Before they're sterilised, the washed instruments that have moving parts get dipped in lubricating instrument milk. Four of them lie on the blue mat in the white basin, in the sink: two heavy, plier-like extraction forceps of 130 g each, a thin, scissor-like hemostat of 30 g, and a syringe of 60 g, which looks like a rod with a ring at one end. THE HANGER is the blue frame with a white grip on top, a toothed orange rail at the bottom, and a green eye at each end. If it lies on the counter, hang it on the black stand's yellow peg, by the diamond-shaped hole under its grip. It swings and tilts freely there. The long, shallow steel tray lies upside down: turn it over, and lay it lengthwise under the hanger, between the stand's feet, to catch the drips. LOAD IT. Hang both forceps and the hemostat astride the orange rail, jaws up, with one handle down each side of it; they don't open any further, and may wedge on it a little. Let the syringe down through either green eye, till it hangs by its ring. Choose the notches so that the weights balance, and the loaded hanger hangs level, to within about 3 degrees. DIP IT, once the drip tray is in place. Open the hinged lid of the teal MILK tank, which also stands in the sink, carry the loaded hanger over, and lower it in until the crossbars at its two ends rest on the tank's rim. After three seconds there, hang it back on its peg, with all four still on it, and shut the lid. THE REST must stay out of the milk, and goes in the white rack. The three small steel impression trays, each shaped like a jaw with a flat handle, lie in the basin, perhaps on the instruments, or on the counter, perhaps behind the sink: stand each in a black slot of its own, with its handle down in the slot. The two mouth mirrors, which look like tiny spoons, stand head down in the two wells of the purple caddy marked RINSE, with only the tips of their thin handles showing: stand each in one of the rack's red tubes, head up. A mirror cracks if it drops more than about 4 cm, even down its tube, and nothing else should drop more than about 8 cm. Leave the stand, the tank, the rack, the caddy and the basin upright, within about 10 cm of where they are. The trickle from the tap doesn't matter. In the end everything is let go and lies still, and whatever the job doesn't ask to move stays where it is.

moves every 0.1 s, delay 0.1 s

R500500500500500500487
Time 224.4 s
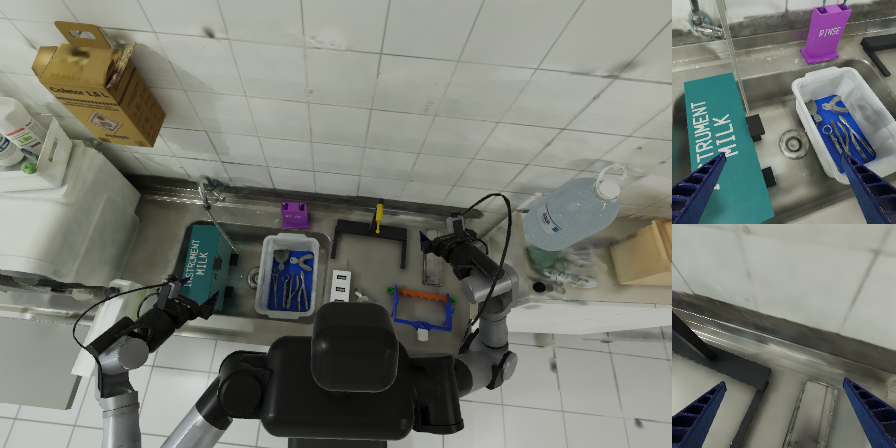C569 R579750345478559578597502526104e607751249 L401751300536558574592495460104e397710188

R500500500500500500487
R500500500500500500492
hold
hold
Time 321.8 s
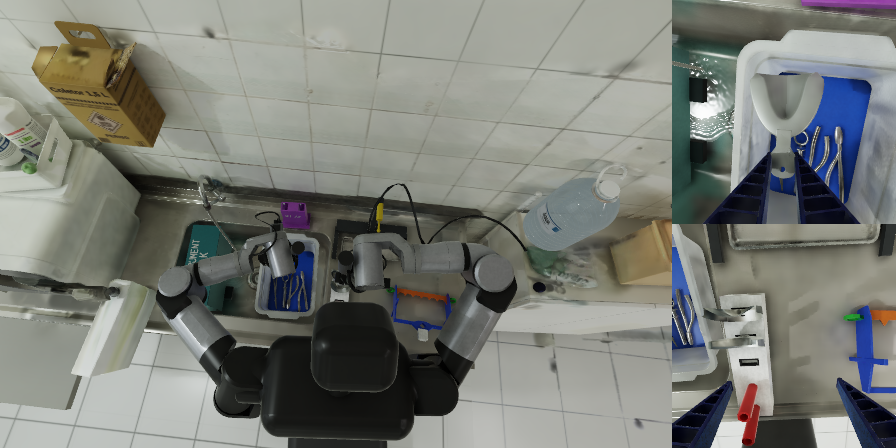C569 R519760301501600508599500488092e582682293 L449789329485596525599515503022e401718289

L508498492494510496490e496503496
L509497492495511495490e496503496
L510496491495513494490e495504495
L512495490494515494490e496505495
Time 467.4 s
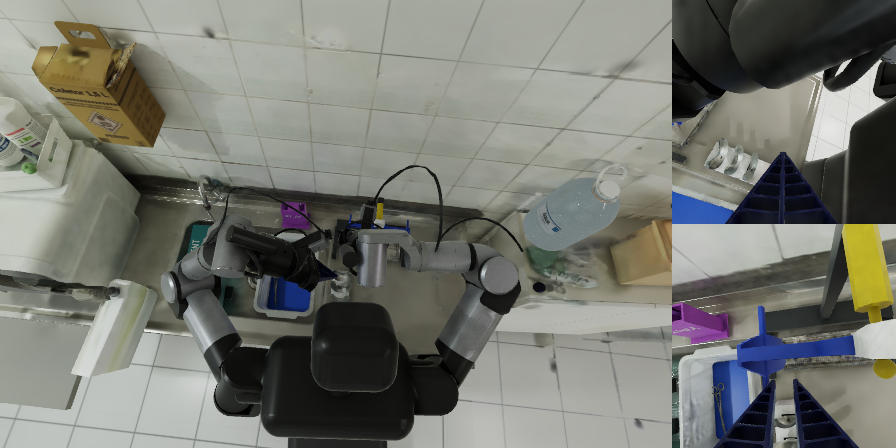C569 R515743336495584553597517483018e583682293 L500712297578562493521464409000e406715294

R504500501
R504500501
R503500501
R502500500
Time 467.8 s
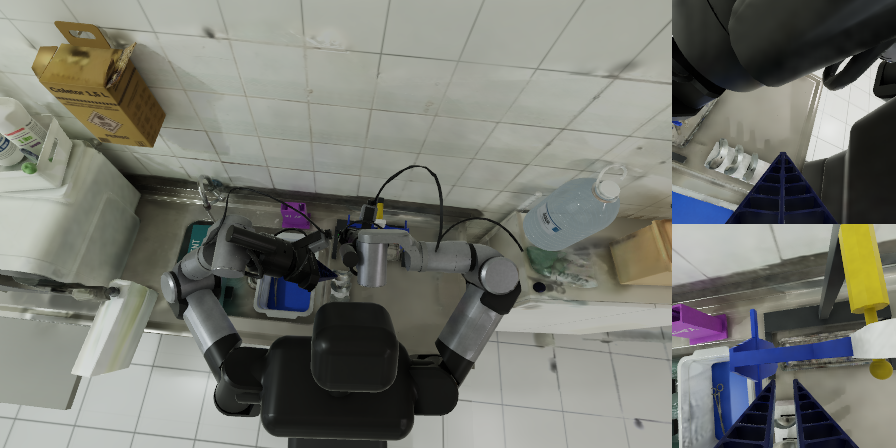C569 R516743336495584553597517482018e583682293 L500712297578562493521464409000e406715294

hold
hold
hold
hold
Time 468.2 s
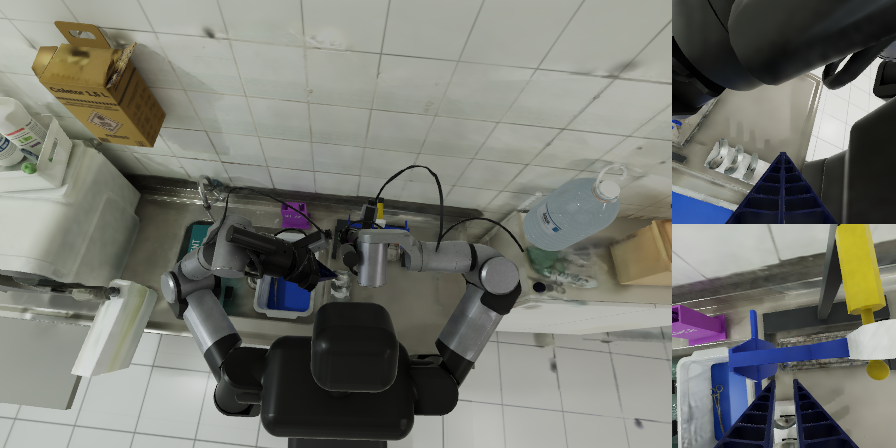C569 R516743336496584553597517482018e584682292 L500712297578562493521464409000e406715294

hold
hold
hold
hold
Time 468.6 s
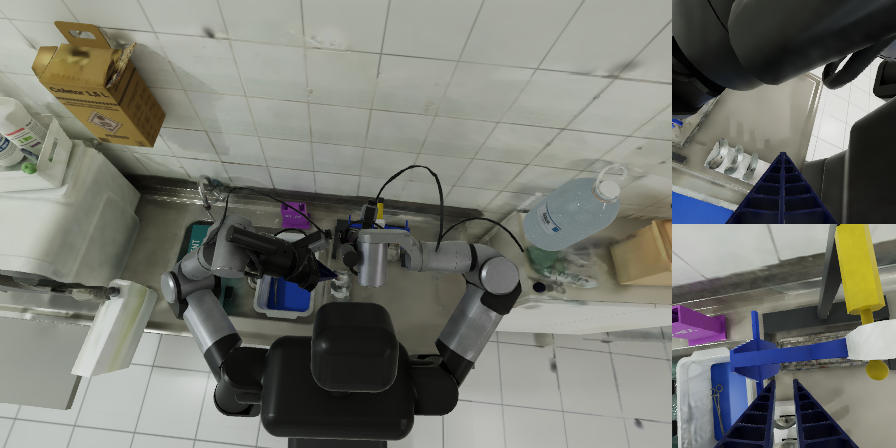C569 R516743336496584553597517482018e584682292 L500712297578562493521464409000e406715294

hold
hold
hold
hold
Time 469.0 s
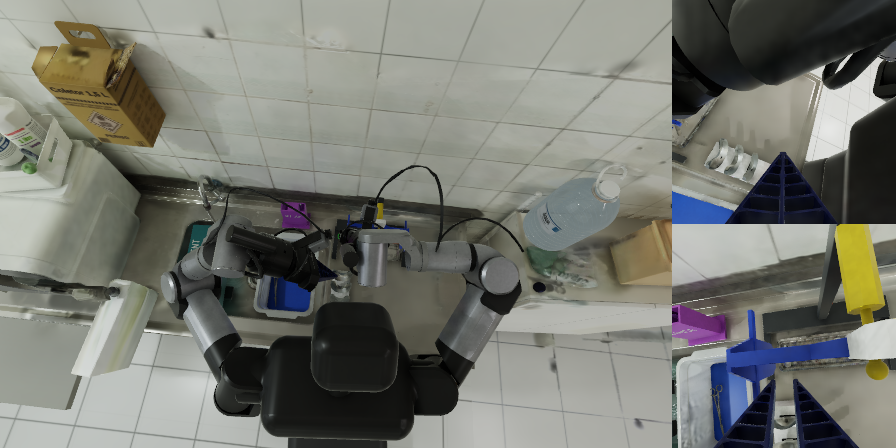C569 R516743336496584553597517482018e584682292 L500712297578562493521464409000e406715294

hold
hold
hold
hold
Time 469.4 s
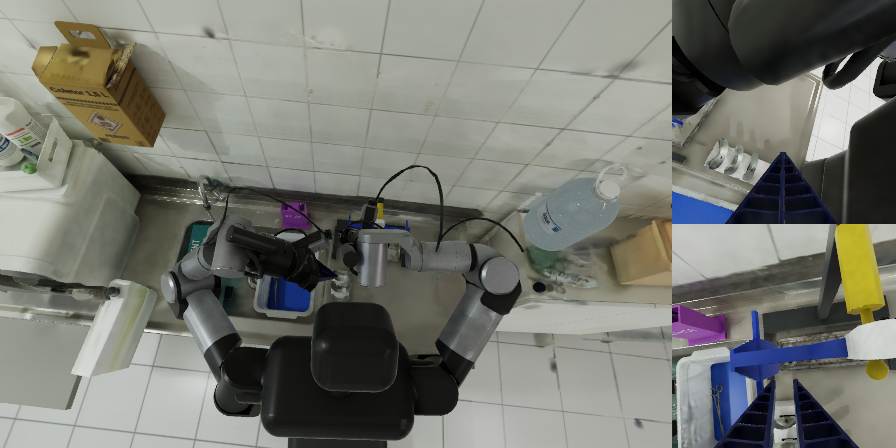C569 R516743336496584553597517482018e584682292 L500712297578562493521464409000e406715294

hold
hold
hold
hold
hold
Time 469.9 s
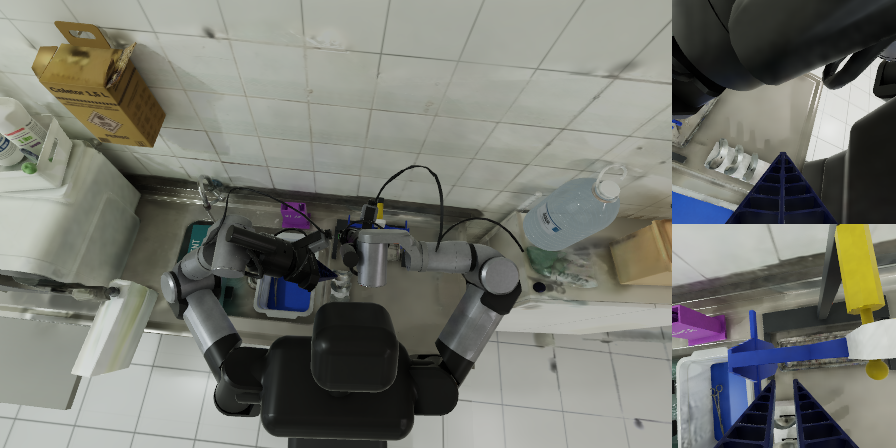C569 R516743336496584553597517482018e584682292 L500712297578562493521464409000e406715294

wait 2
R505500497498501501500e506500497
R516498487492502504500e519501490
R526493475486503508500e534502480
R530488467484503511500e540501472
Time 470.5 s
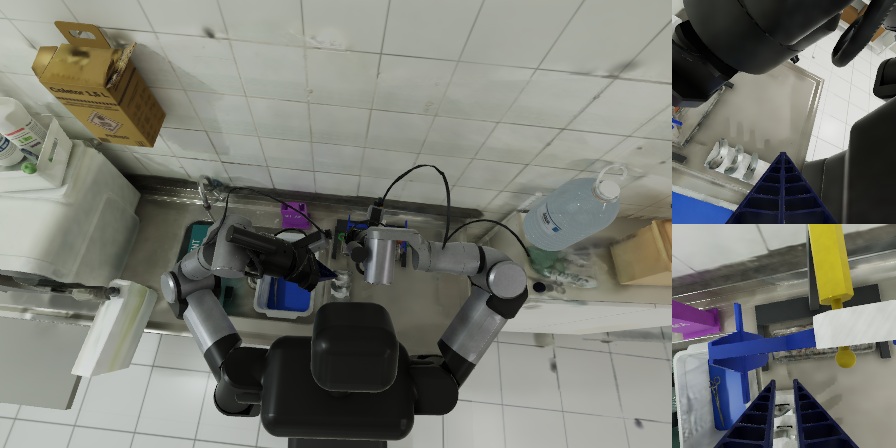C569 R523742330493590543595519477018e591682287 L500712297578562493521464409000e406715294

R527484464485502512500e539501468
R520484468488501511500e531501470
R511488480493501507500e518500480
R503495493498501503500e507500492
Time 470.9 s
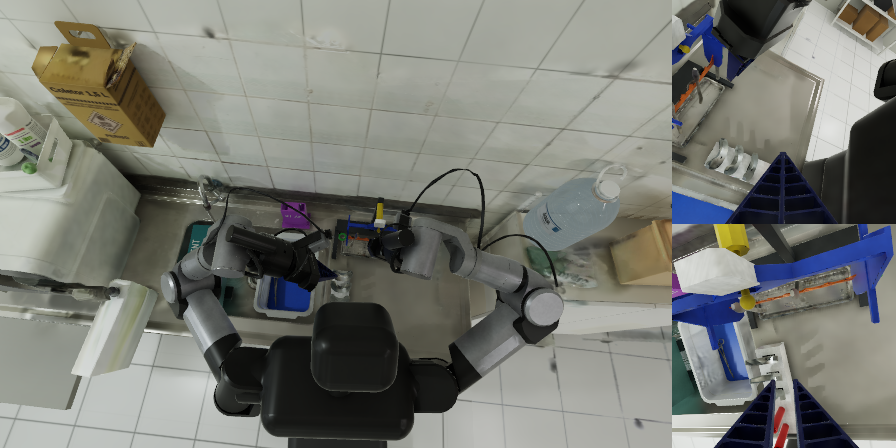C569 R532736317481594527592527470018e603682278 L500712297578562493521464409000e406715294

hold
hold
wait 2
L500505504499498502500e499499500
L499517512496493506500e498498499
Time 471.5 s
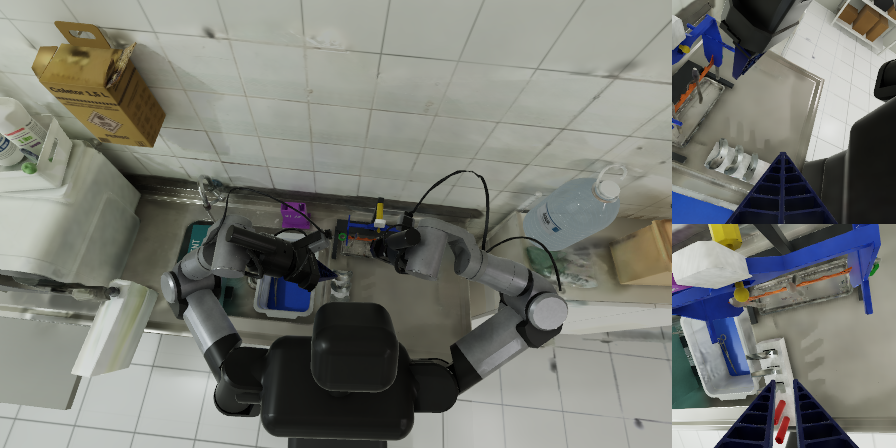C569 R532736316480594527591528470018e604682276 L500713297578563494522464409000e406714294

L497534522492486511500e497498498
L493550530490480515500e496498497
L486563535488476519500e495498497
L476573536488472521500e494497496
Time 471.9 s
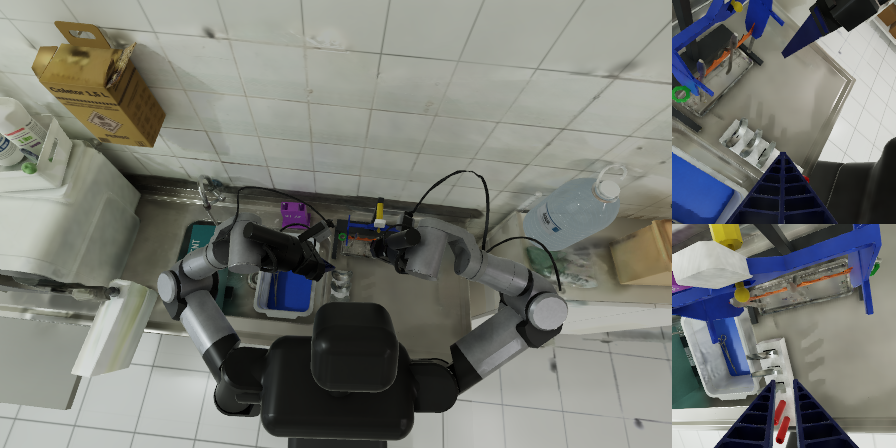C569 R532736316480594527591528470018e604682276 L497732309564577504553460426000e404713293

L465577535489470522500e493497495
L456577530491471523500e493497495
L449573525493472522500e494498495
L447563518495475520500e493498495
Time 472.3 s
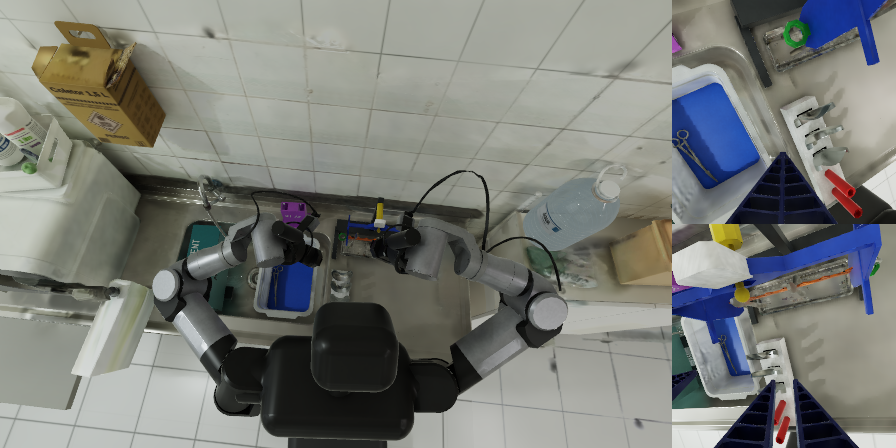C569 R532736316480594527591528470018e604682276 L480762323532594514589475462000e402712291

L450552512496479517500e494498495
L460538507498485513500e496499496
L475522504500491508500e497499498
L490509501500496503500e499500499
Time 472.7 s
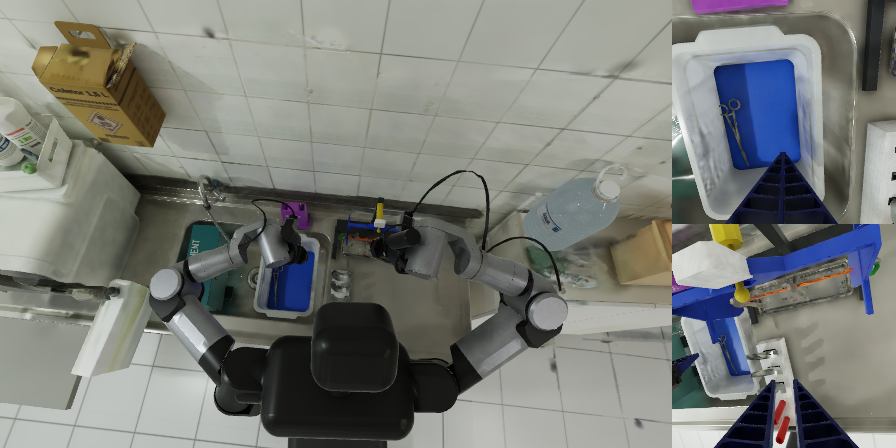C569 R532736316480594527591528470018e604682276 L463778326510598516599493486000e400712290

L498502500
hold
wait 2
L499507499499500502500e502502502
L494523497498498506500e506507505
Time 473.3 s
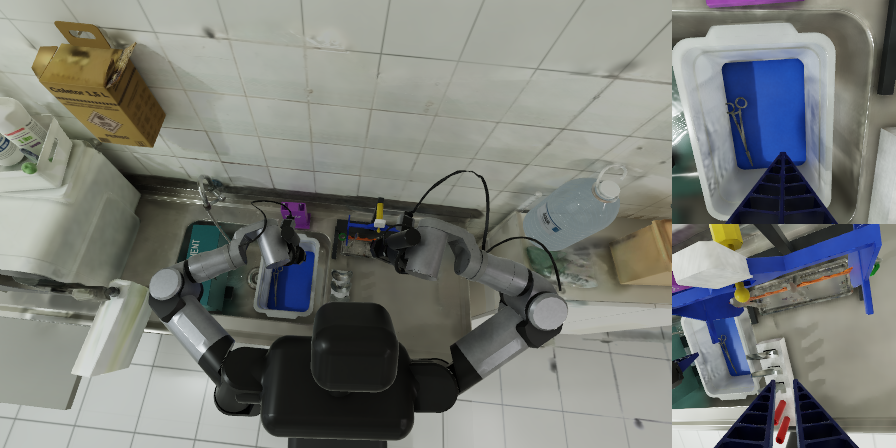C569 R532736316480594527591528470018e604682276 L463780327508598516599494486000e401713290

L486543493496496511500e511513508
L478558488496495515500e515518509
L472565485497496519500e519521510
L468565482498498521500e521522510
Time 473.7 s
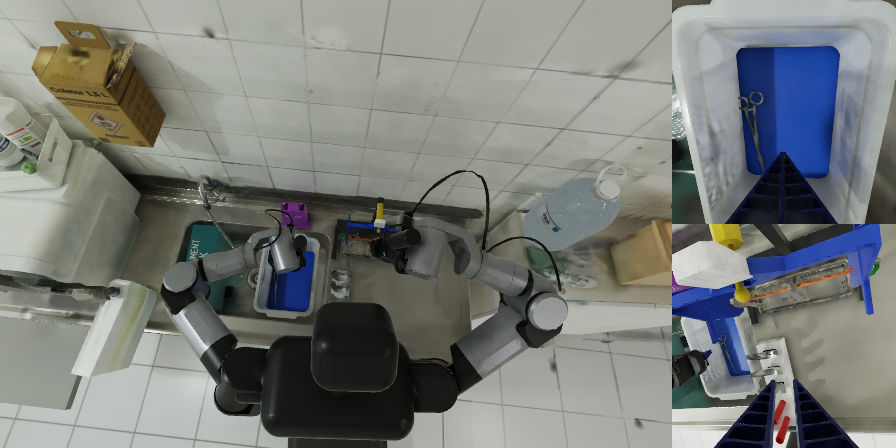C569 R532736316480594527591528470018e604682276 L455801323487598513599514493000e406718293

L465558482500500520500e521521508
L466546485501501518500e518518506
L473534489502502515500e515514504
L483520494502502509500e510509503
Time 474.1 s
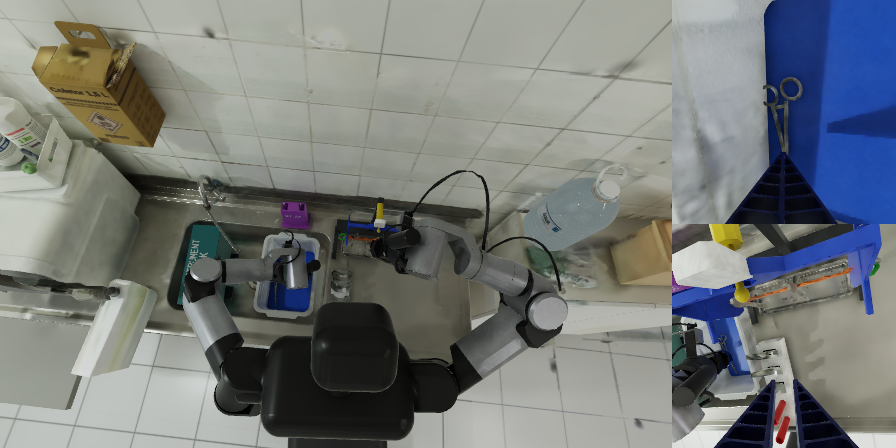C569 R532736316480594527591528470018e604682276 L442821317463592515592538493000e412725296

L492507497500501504500e503503501
L498501500
hold
hold
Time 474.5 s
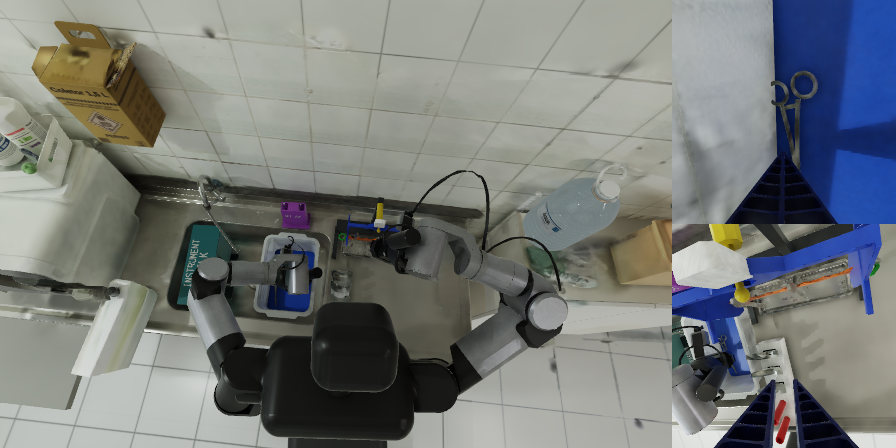C569 R532736316480594527591528470018e604682276 L440823317460590515591541492000e414727296

hold
L499501500
L499502501
L498503501
L498503500
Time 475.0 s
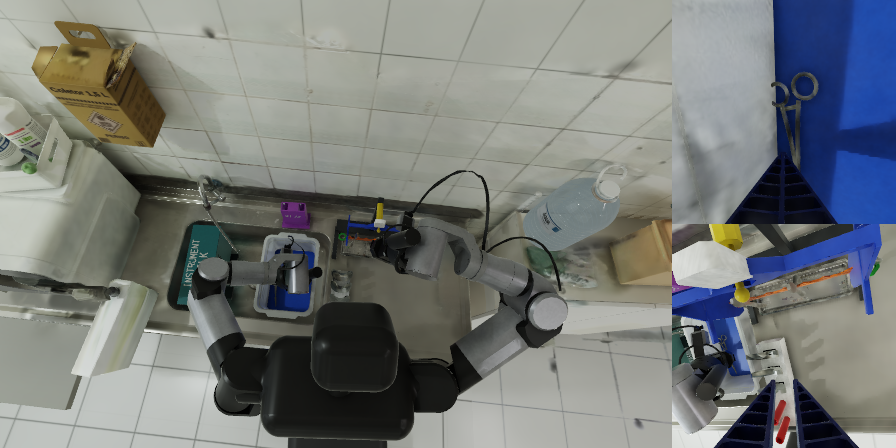C569 R532736316480594527591528470018e604682276 L440823317460590515591541492000e414727296

L498503501
L498503501
L498503500
L498503500
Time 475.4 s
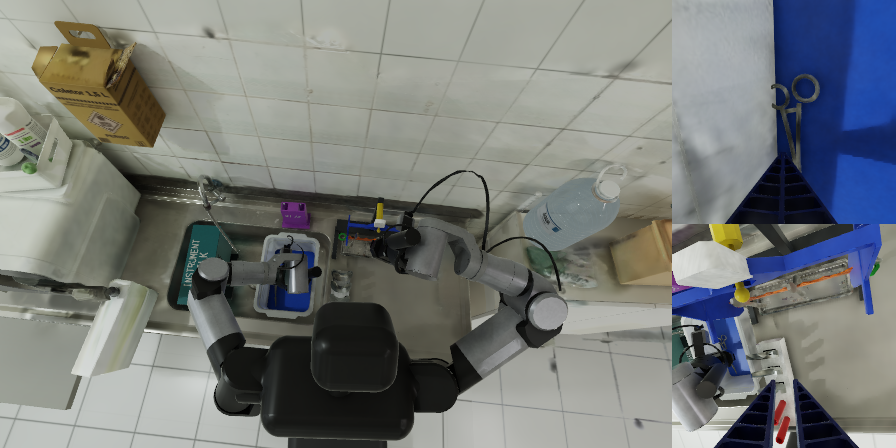C569 R532736316480594527591528470018e604682276 L440824317460590515591541492000e414728296

L498503501
L498503501
L498504500
L499503500
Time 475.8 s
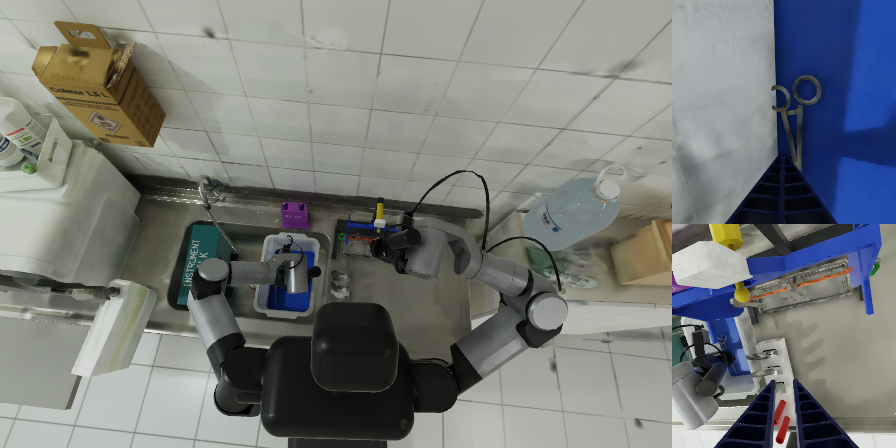C569 R532736316480594527591528470018e604682276 L439825318460590515591541493000e414728296

L499503500
L498503501
L498504500
L498503500
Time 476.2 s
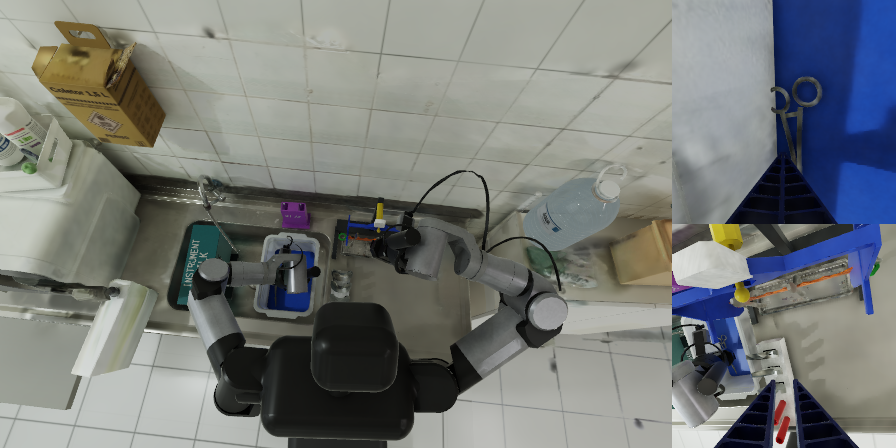C569 R532736316480594527591528470018e604682276 L439826318460590515591541492000e414728296

L498503500
L498503500
L498503500
L498503500
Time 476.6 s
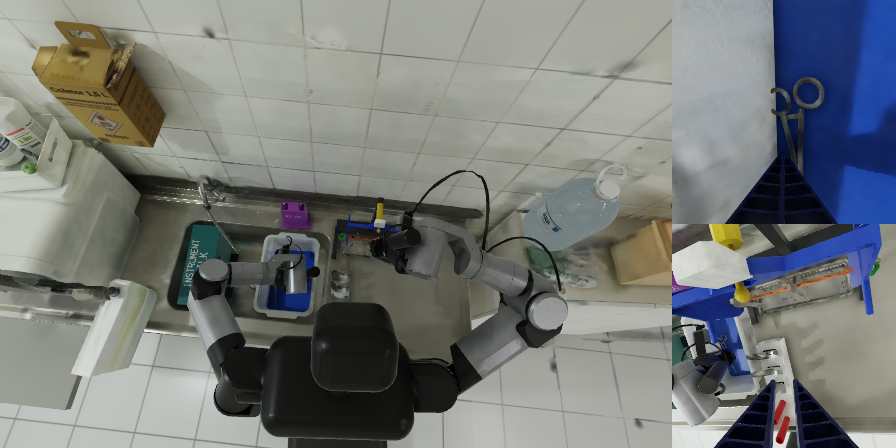C569 R532736316480594527591528470018e604682276 L438827318460590515591541492000e414729296

L498504500
L498504500
L499504500
L499503500
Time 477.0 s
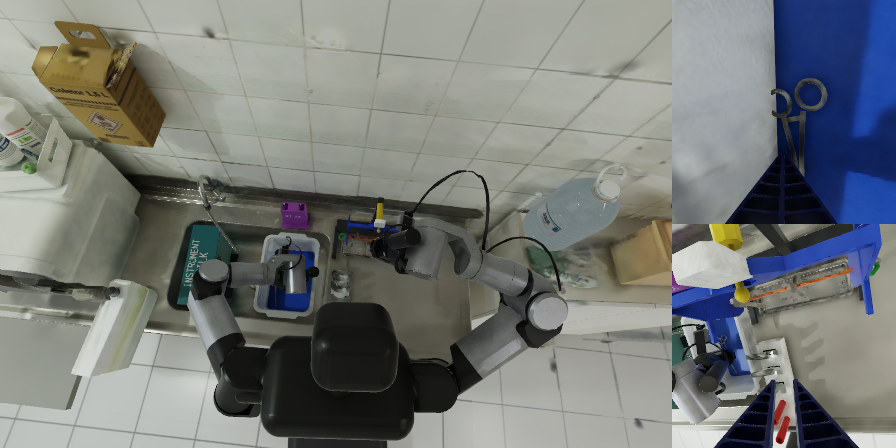C569 R532736316480594527591528470018e604682276 L437828318460590515591541493000e414729295

L499503500
L499503500
L499504500
L499504500
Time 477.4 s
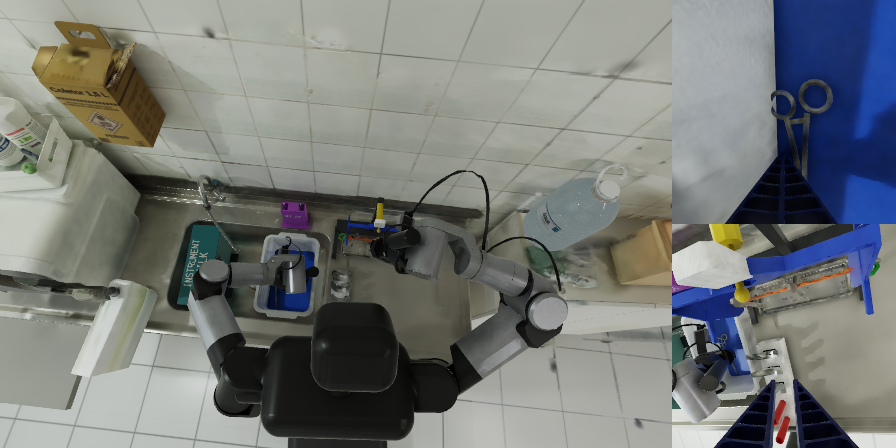C569 R532736316480594527591528470018e604682276 L437828318460590515591542492000e414730295

L500500500
hold
L500500500
L500499499
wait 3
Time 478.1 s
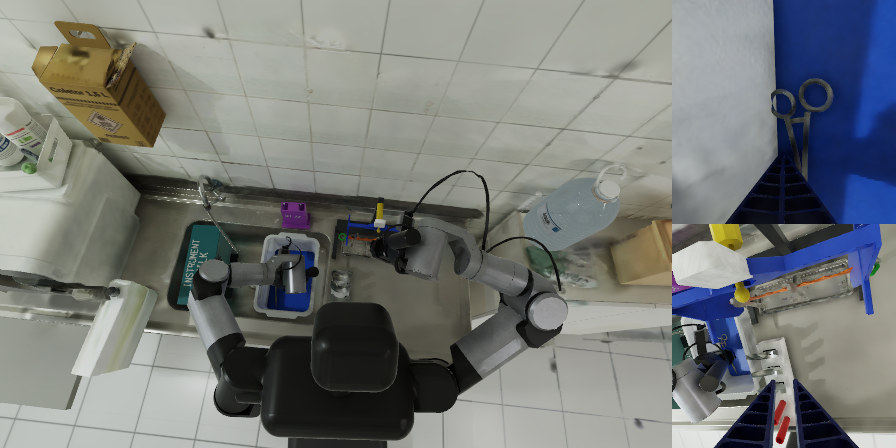C569 R532736316480594527591528470018e604682276 L437828318460590515591541492000e414729295

hold
L504499499500500497500
L508499499500500495500
L511500498499500492500
L513501497498501489500
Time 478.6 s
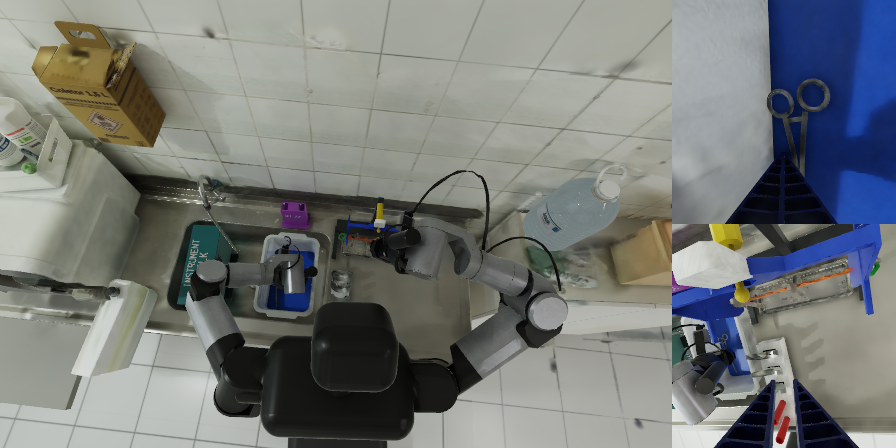C569 R532736316480594527591528470018e604682276 L440828318466593515593535492000e411728294

L513501497498501487500
L514500497498501486500
L513500497498501487500
L513500498499500488500
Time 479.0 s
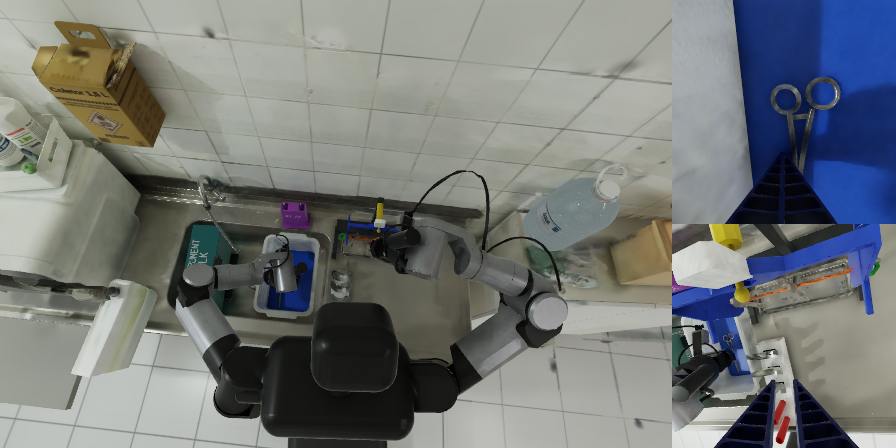C569 R532736316480594527591528470018e604682276 L445828317485598513598516490000e405725291

L510492493500498492514
L506483488501496495508
L506487488501496496523
L504496490500497497517
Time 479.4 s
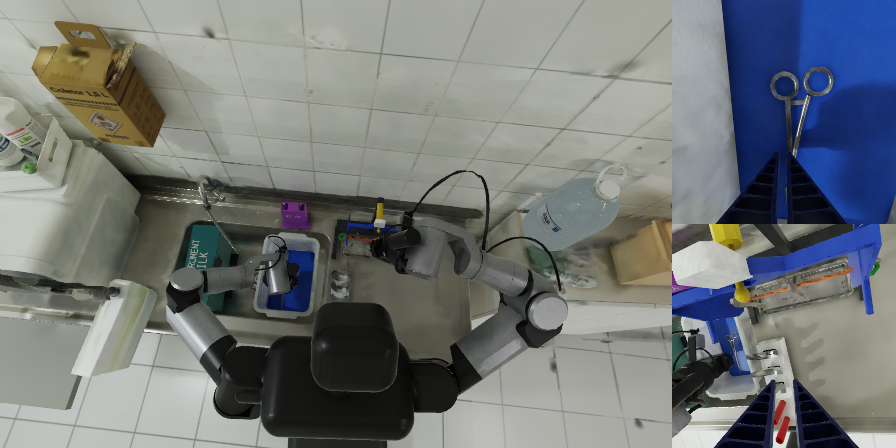C569 R532736316480594527591528470018e604682276 L448824314493599514600507495015e400723288

L504500491500498498511
L503499493501498499500
L503499494501498499500
L502499494500498499500
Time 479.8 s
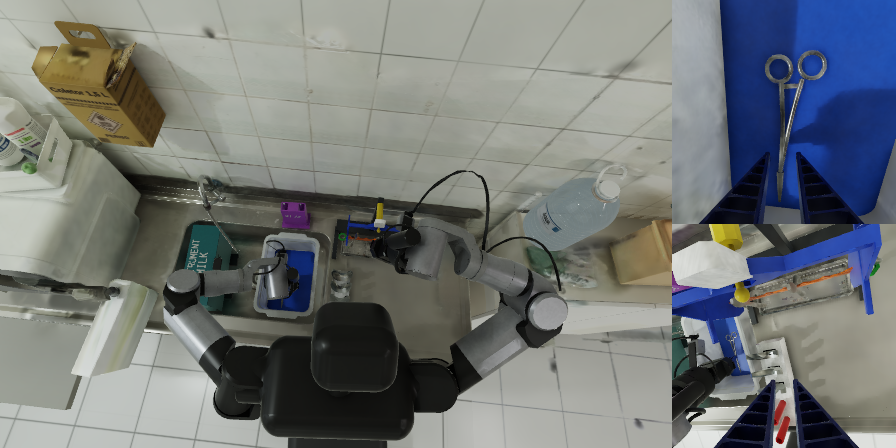C569 R532736316480594527591528470018e604682276 L450824311495599514600505498025e399723287

L501500495500498498500
L501500496
L501499496500499499500
L502499496500499499500
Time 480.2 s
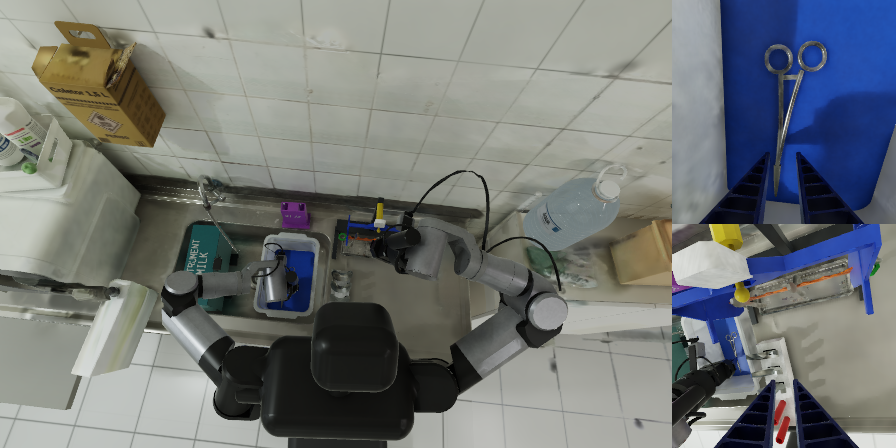C569 R532736316480594527591528470018e604682276 L450823309497599514600503500025e398723286

L502500497501498499500
L502500497
L501500496
L501499497500499499500
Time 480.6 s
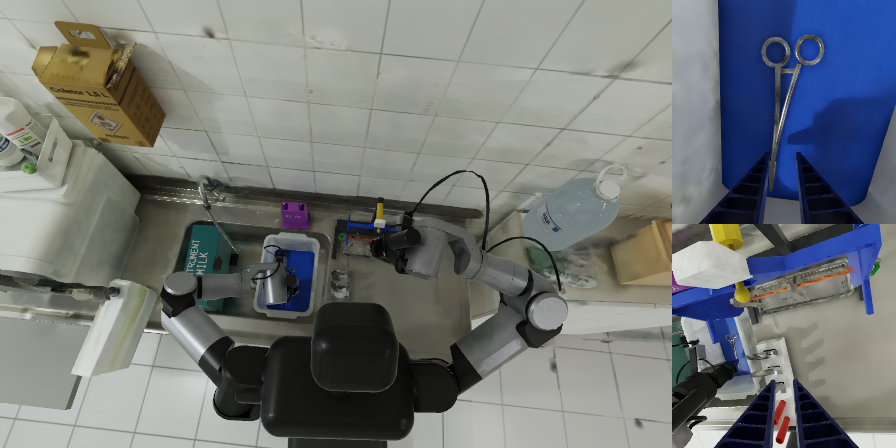C569 R532736316480594527591528470018e604682276 L451823308498599515600502502025e397723285

L501499497
L501500497500499499500
L501500497
L501500497501499499500
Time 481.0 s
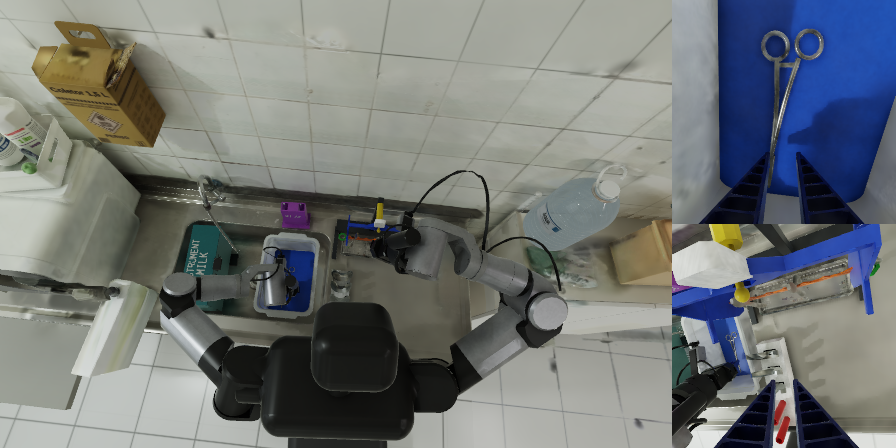C569 R532736316480594527591528470018e604682276 L451823307499599514600501504025e397723284

L502500497
L501500496500498499500
L501500498
hold
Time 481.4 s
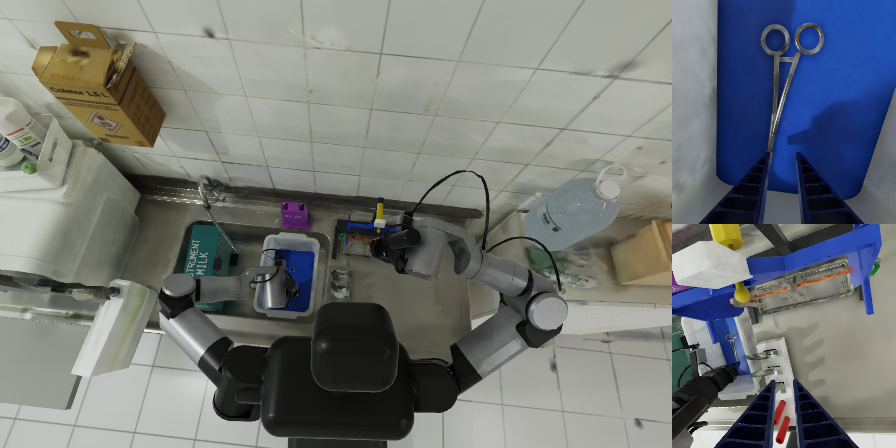C569 R532736316480594527591528470018e604682276 L452823306499599515600500506025e396723284

hold
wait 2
L499500500500502500500
L498501500499504500500
L497502501499504500500
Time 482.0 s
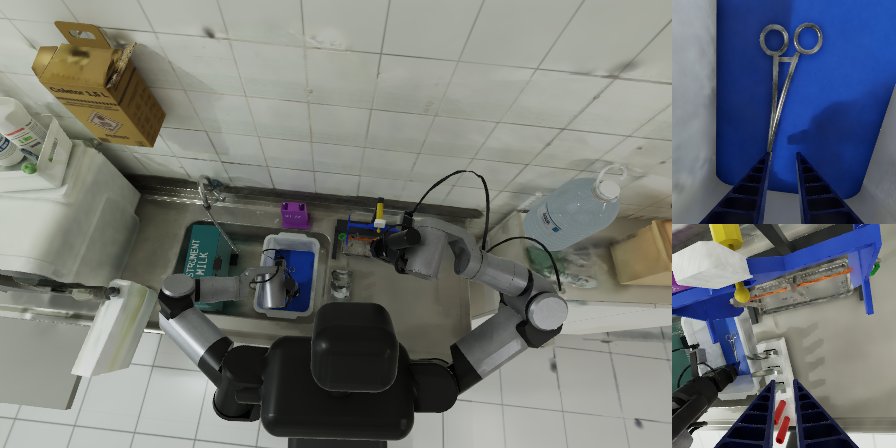C569 R532736316480594527591528470018e604682276 L452823306500599515600500504025e396723284

L496503502499503501500
L496503502499504501500
L498502501499503500500
L498501501499502500500
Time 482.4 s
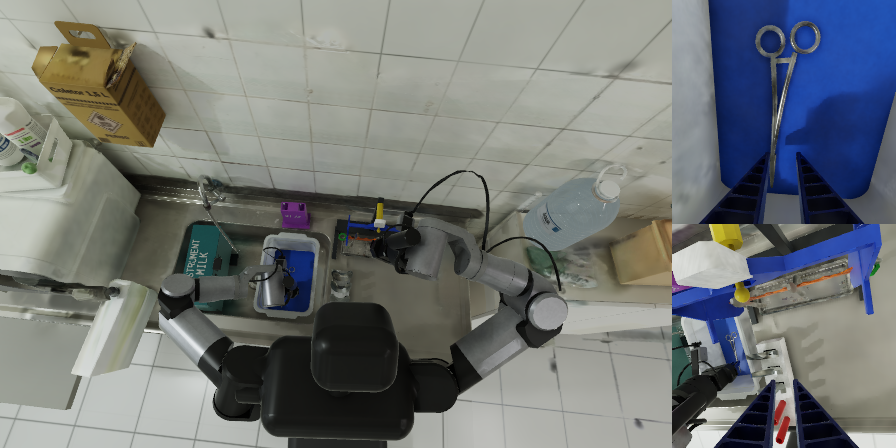C569 R532736316480594527591528470018e604682276 L451824306501599514600500498025e396723284

L496502501499503500500
L496502502499504501500
L496503501499503501500
L497502501499503500500
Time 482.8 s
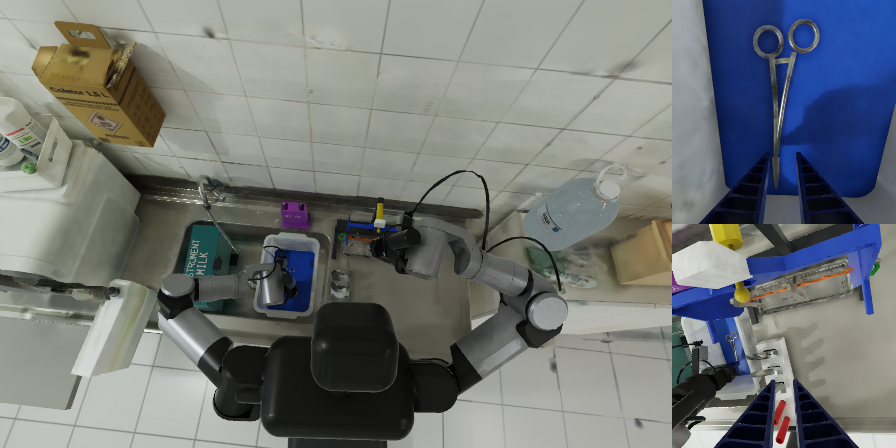C569 R532736316480594527591528470018e604682276 L450825307501599513600500493025e396722284

L497502500
L496502501499502501500
L497503501
L498503502499502500500
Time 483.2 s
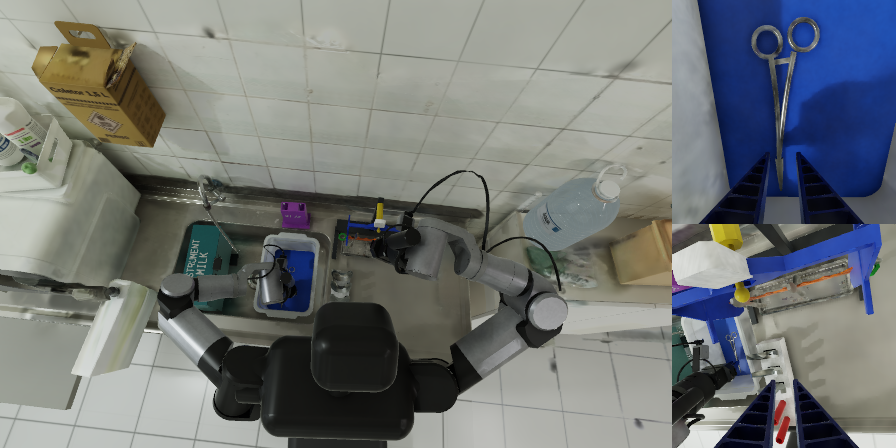C569 R532736316480594527591528470018e604682276 L450825307501599511599500490025e396722284

L498504501
L498504501500502500500
L498503500
L499503500
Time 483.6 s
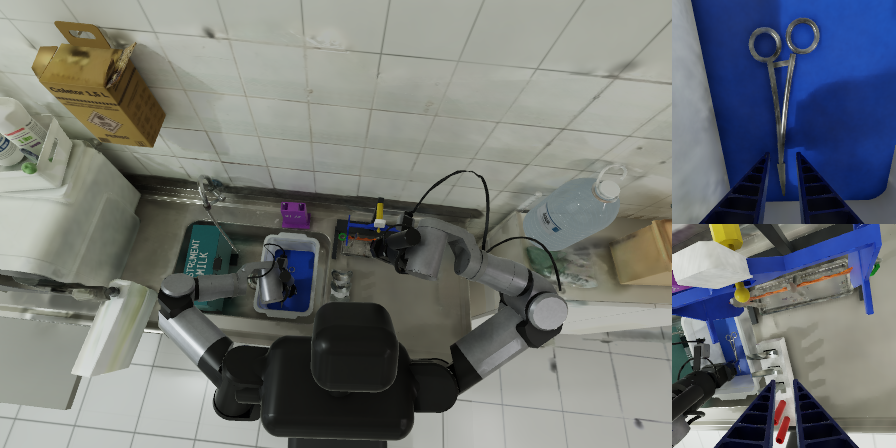C569 R532736316480594527591528470018e604682276 L449826307502599511599499487025e396723284

L499503500
L499504500
L498504500
L499504500
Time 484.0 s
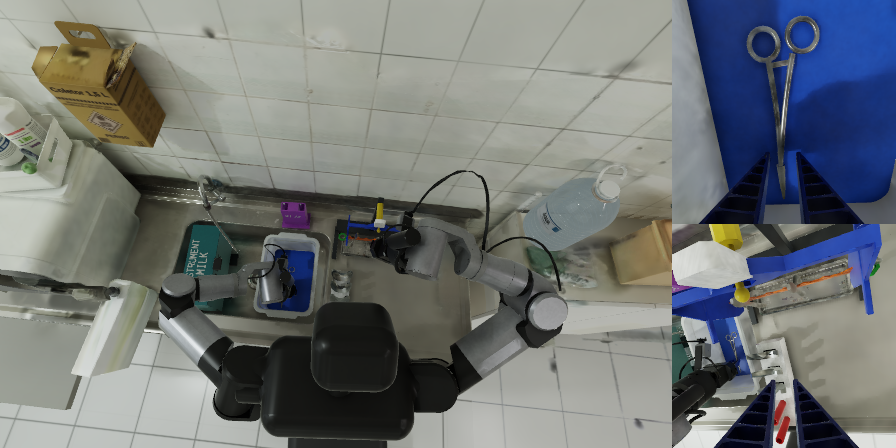C569 R532736316480594527591528470018e604682276 L449828307502599511599499487025e396723284

L499503500
L499503500
L498504501
L499504500
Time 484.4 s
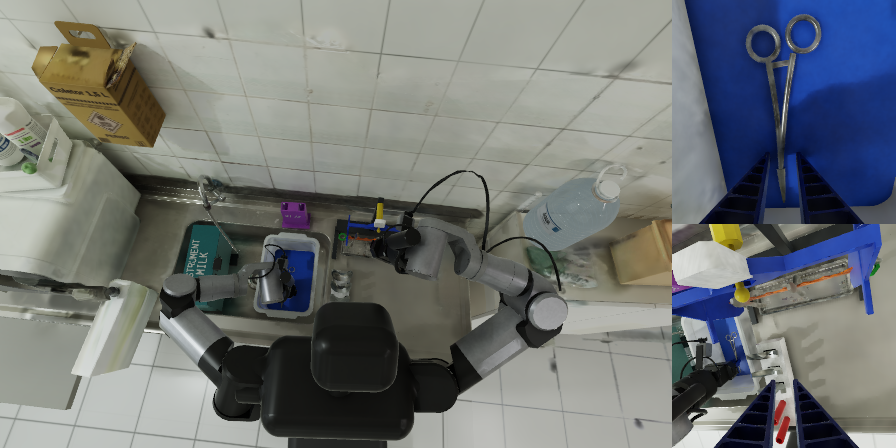C569 R532736316480594527591528470018e604682276 L449829307502599511599499487025e396724284

L500500500
hold
L500499500
hold
L500500500500500500474
L499500500500500500474
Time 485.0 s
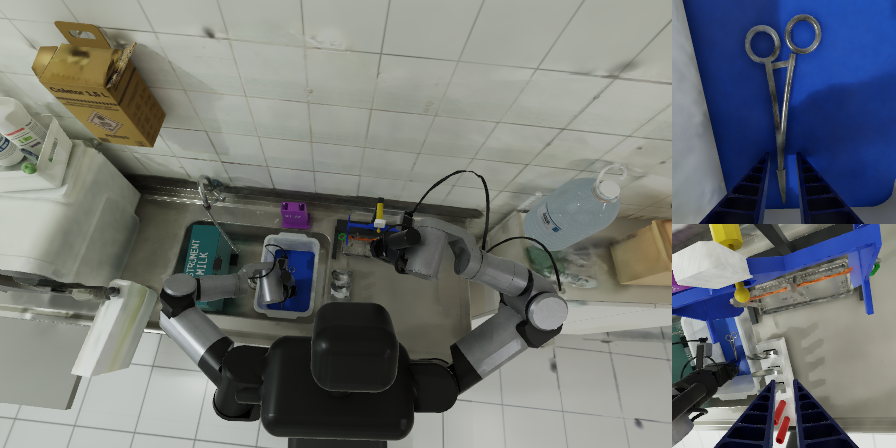C569 R532736316480594527591528470018e604682276 L449829307502599511599500487013e396724284

L499500500500500500487
L500500500500500500494
L500500500500500500494
L500500500500500500494
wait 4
L500479499
L500457498
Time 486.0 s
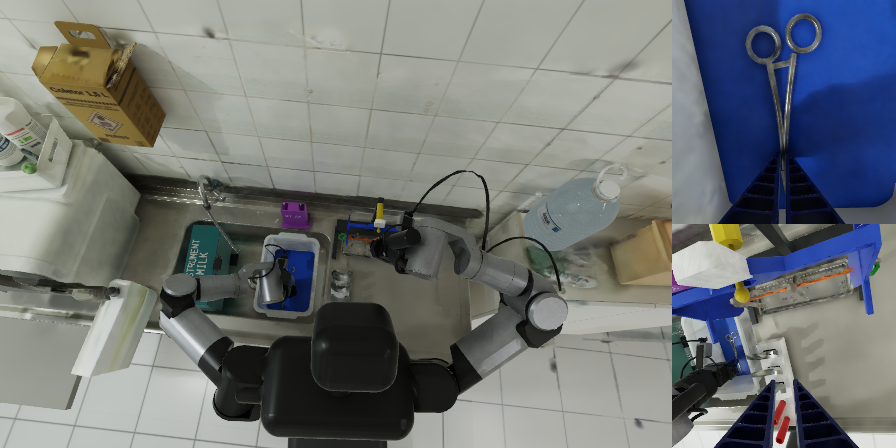C569 R532736316480594527591528470018e604682276 L449826306502600510599500487007e395721284

L501447502
L501448501
L501448501
L502448502
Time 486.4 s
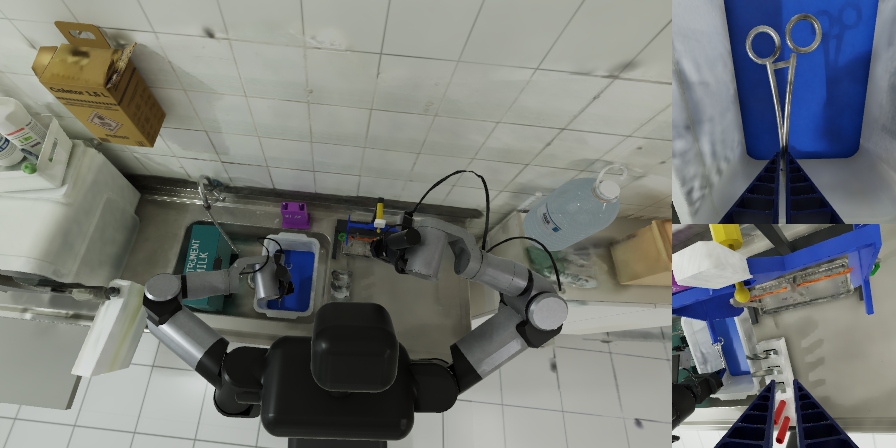C569 R532736316480594527591528470018e604682276 L449804306502600510599500488007e392709282

L505448506
L508449510
L514452516
L518454520
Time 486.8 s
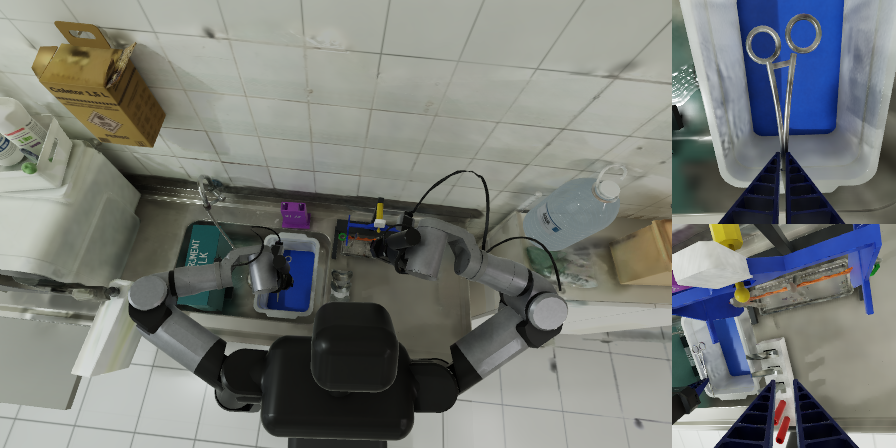C569 R532736316480594527591528470018e604682276 L452784308502600510599500487007e393700282

L521456523
L522456524
L513474516
L504491507
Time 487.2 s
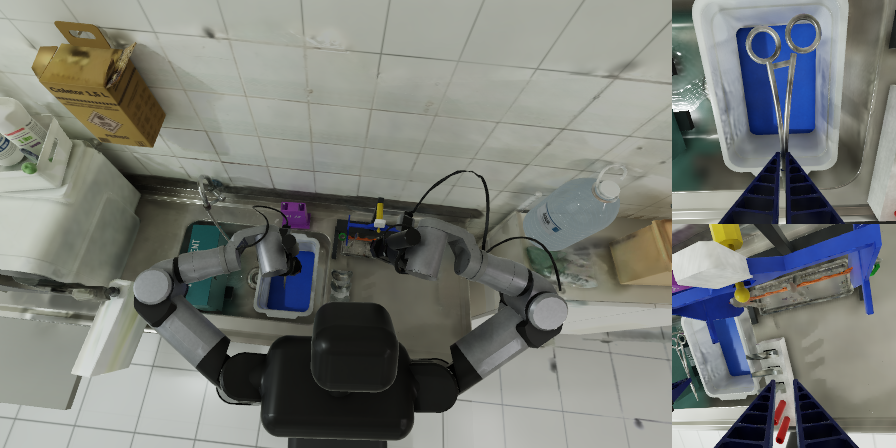C569 R532736316480594527591528470018e604682276 L460768316502599511599499487007e398695287

hold
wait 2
L502500498499498499494e500500500
L509501493495493495494e499501500
L519500488491485490494e499502499
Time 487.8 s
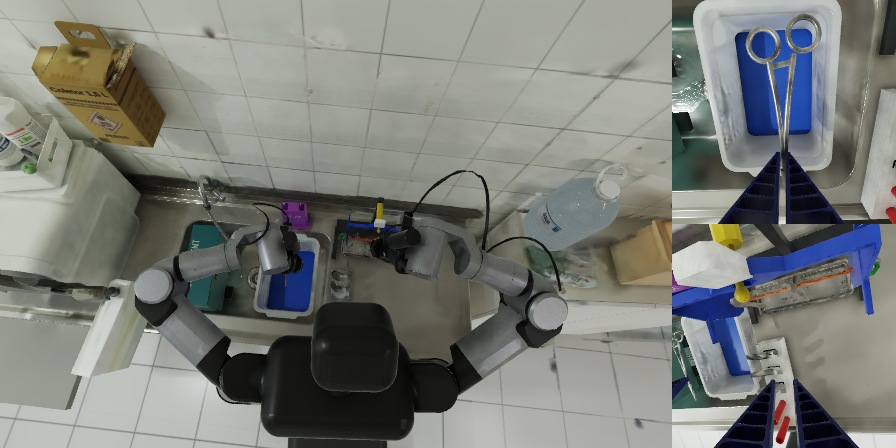C569 R532736316480594527591528470018e604682276 L461769314505600508599496491007e399695287

L527498485486477487494e498503499
L536492483482472484494e498503499
L542486485479467482494e498504499
L546479490476464481494e497504498
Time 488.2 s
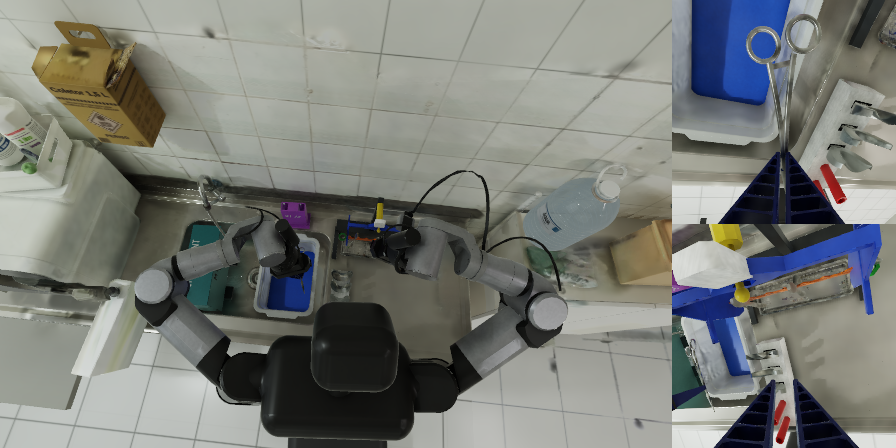C569 R532736316480594527591528470018e604682276 L474766307524597491594479527007e399696287

L547471498474462482494e498504499
L545466506472462483494e498504499
L541462514471463483494e498504499
L534461521472466485494e498504498
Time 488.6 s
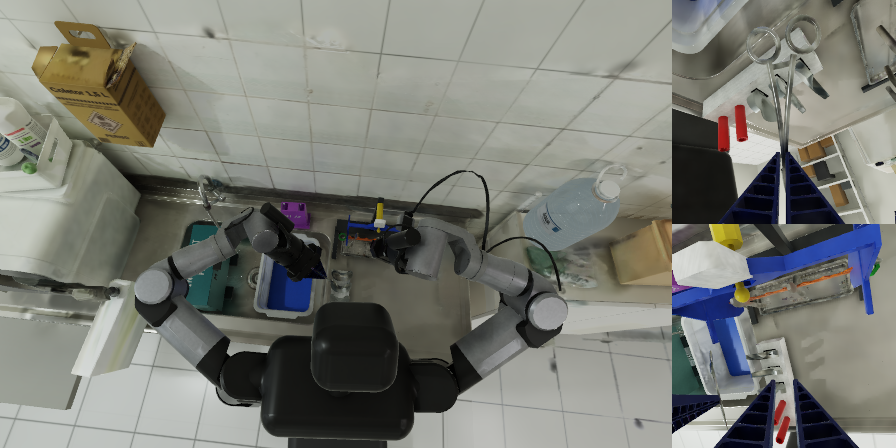C569 R532736316480594527591528470018e604682276 L496751307562576478551484584007e398697287

L526464525474470487494e498503499
L519468526478475488494e498503499
L512476522483481491494e498502499
L506487514490489495494e499501500
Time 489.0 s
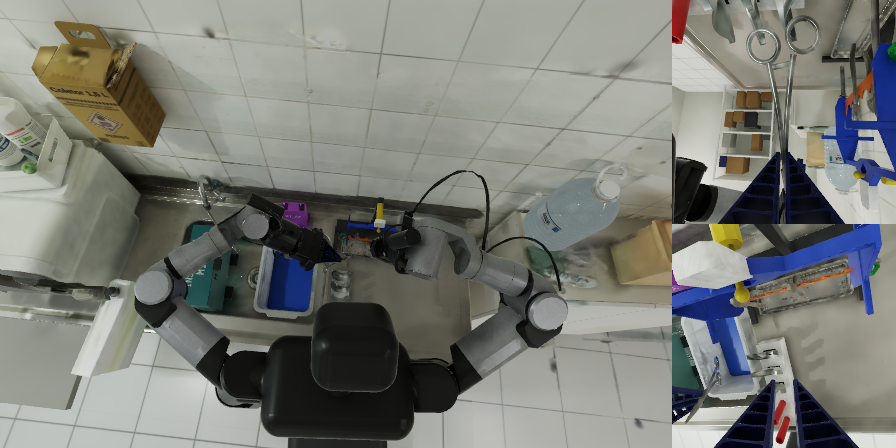C569 R532736316480594527591528470018e604682276 L504738316581556482516509598007e397698286

L502495506496496498494e500501500
L500499502
L500500501
hold
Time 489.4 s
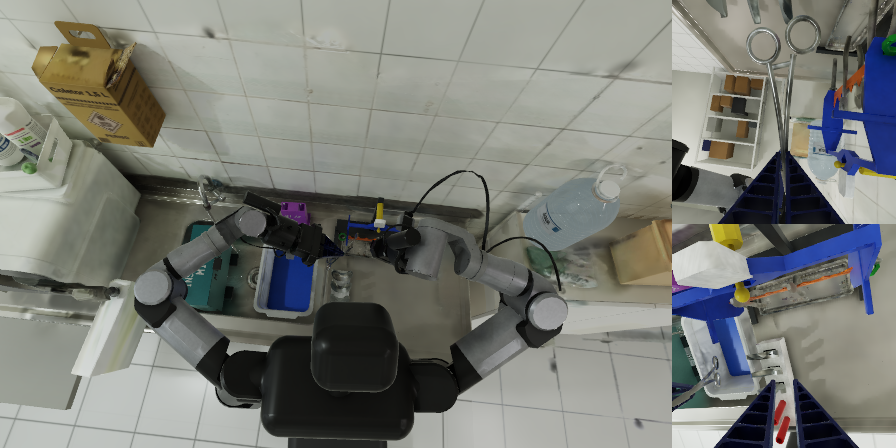C569 R532736316480594527591528470018e603681277 L505736318582554483513512598007e397699286

hold
R479488504503497505500e495495503
R438464509508492516500e484486509
R429456508510491518500e481483509
R463475503506495509500e489490504
R491494501
